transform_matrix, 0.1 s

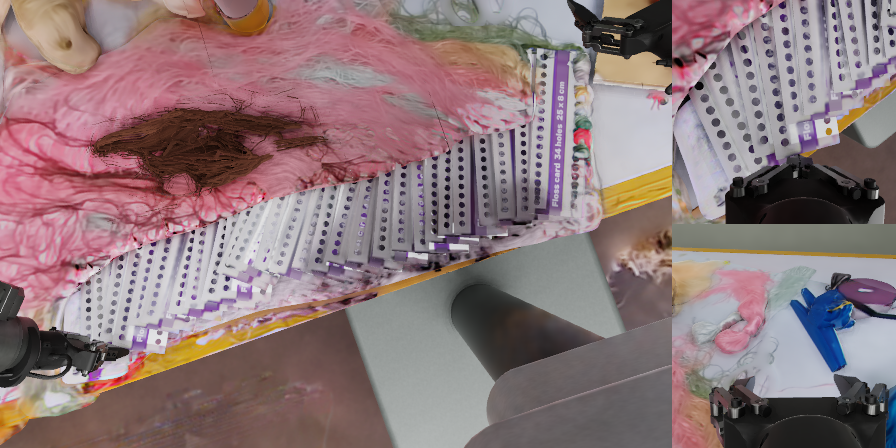R 416 -218 169, 81 10 -58, 13 -99 2, 89. L 182 559 72, -29 -21 -94, -50 -80 33, 0. Camera 211 134 872, 6 8 -100, -33 -94 -9
right matrix: 0.575 0.131 0.808 0.416 0.089 -0.991 0.097 -0.218 0.814 0.016 -0.581 0.169; gripper: 0.089
left matrix: 0.820 -0.496 -0.287 0.182 -0.559 -0.803 -0.208 0.559 -0.127 0.331 -0.935 0.072; gripper: 0.000

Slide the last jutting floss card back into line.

left matrix: 0.819 -0.498 -0.285 0.200 -0.560 -0.802 -0.206 0.552 -0.126 0.328 -0.936 0.069
